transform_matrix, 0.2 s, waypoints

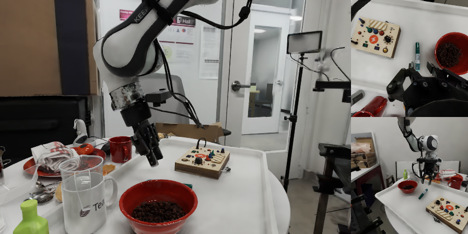R 617 -5 88, -41 -10 -91, -23 97 0, 45. Camera 348 474 310, 40 -90 -18, -91 -41 2
matrix: -0.883 -0.232 -0.409 0.617 -0.210 0.973 -0.099 -0.005 0.421 -0.001 -0.907 0.088; gripper: 0.045

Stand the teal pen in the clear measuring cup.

matrix: -0.882 -0.230 -0.411 0.614 -0.207 0.973 -0.100 -0.005 0.423 -0.003 -0.906 0.087
